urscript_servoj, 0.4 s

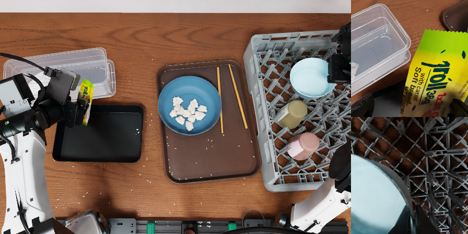R joints -20 112 107 -72 -4 -19, 400 -388 201, 24 -1 -97, -3 -100 1, 4. L joints 23 76 57 -39 32 37, 332 298 202, 63 -29 -72, -40 -92 1, 61. Camera 26 39 914, 34 0 -94, 0 -100 0
servoj([-0.3422, 1.9536, 1.8713, -1.2543, -0.0741, -0.3235]) # right
rq_move(243) # right
servoj([0.4050, 1.3226, 0.9890, -0.6761, 0.5589, 0.6477]) # left
rq_move(84) # left

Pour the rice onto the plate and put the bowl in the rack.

servoj([-0.5184, 2.1566, 2.0239, -1.2409, -0.2520, -0.2433]) # right
rq_move(255) # right
rq_move(83) # left
